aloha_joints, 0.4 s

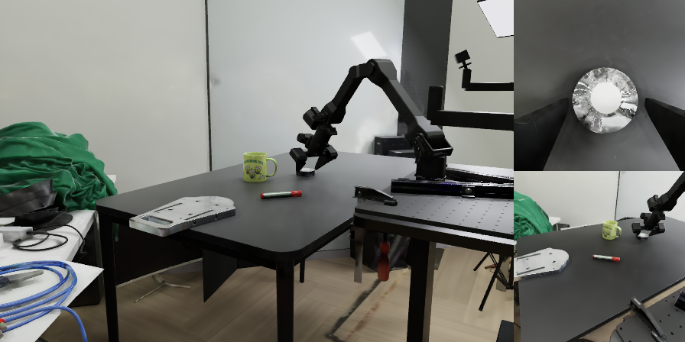R joints -24 135 84 -8 0 0, 488 -217 26, 48 -21 -85, -41 -91 0, 84. Camera -250 1165 335, 56 -80 -20, -82 -57 0
[-0.420, 2.350, 1.474, -0.138, -0.003, -0.001, 0.98]

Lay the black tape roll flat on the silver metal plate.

[-0.416, 2.396, 1.514, -0.134, 0.002, -0.001, 0.80]
